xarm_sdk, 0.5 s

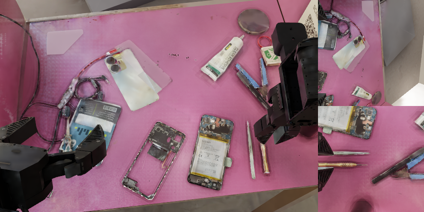R 373 -213 92, 0 0 -100, -12 -99 0, 20. L 385 152 241, 68 -36 -64, -31 -93 19, 108. Camera 154 41 773, 42 -5 -91, -13 -99 0
right.set_servo_cartesian([373.3, -213.4, 92.2, -179.7, 0.2, -6.7])
right.set_gripper_position(156)
left.set_servo_cartesian([385.2, 152.1, 241.1, 163.7, -48.3, -6.1])
left.set_gripper_position(850)

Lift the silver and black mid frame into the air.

right.set_servo_cartesian([373.3, -213.4, 92.4, -179.8, 0.2, -6.7])
left.set_servo_cartesian([373.6, 46.7, 217.7, 154.7, -38.9, -13.4])
